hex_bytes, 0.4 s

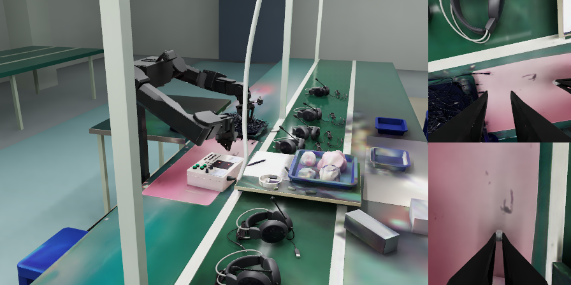R 72 754 1979, 11 91 39, 96 0 -28, 11. L 182 654 2148, 23 96 -13, -50 0 -87, 40. Camera 812, 0 34 94, 100 0 0

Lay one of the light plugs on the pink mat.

7BB7F68BE80A7FC806F268008008008008008009AC
